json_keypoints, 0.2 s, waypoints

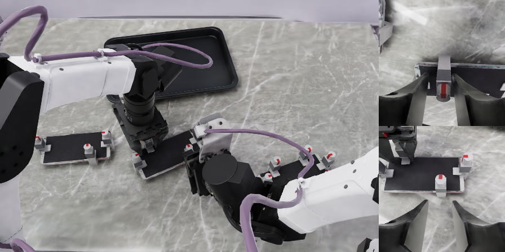R 241 -13 63, 82 43 -37, 46 -89 0, 36. L 297 97 40, 18 12 -98, 48 -88 -2, 35. Camera -116 2 711, 57 0 -82, 0 -100 0
{"right": {"points": [142.2, -64.9, 107.8, 227.9, 11.5, 63.1, 253.9, -38.4, 62.9]}, "left": {"points": [275.6, 82.9, 156.7, 310.4, 73.3, 39.0, 284.2, 121.4, 40.1]}}

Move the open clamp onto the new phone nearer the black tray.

{"right": {"points": [149.7, -59.6, 111.9, 237.1, 16.6, 70.0, 262.6, -33.4, 70.1]}, "left": {"points": [275.9, 82.3, 164.9, 319.8, 74.7, 50.2, 295.1, 123.0, 50.5]}}
